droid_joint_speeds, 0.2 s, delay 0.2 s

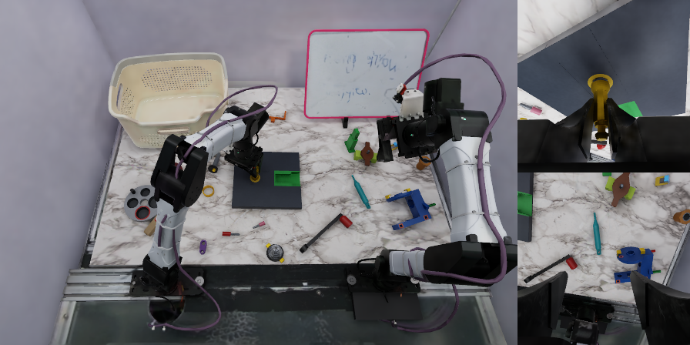R joints -4 75 86 -72 -8 -14, 271 -309 260, 49 10 -87, 20 -98 0, 80. L joints -33 123 98 -64 0 -95, 335 57 55, 0 0 -100, 89 -46 0, 17. Camera -168 55 940, 49 -1 -87, -1 -100 1

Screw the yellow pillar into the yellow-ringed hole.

[0.00, 0.00, 0.00, 0.00, 0.00, 0.00, 0.13, -0.07, 0.20, 0.33, -0.12, 0.00, 1.32, 1.00]
